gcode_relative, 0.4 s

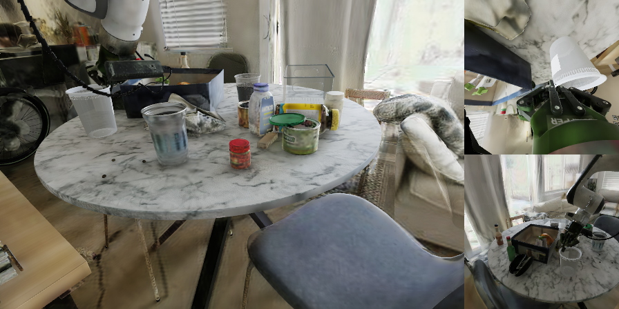R 451 113 125, 0 68 -73, -99 11 10, 6. Camera 88 -654 272, 69 57 -46, 62 -79 -6

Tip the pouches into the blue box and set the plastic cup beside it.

G91 G1 X0.6 Y0.0 Z-0.6 A0.0 B0.0 C0.0 S35.3
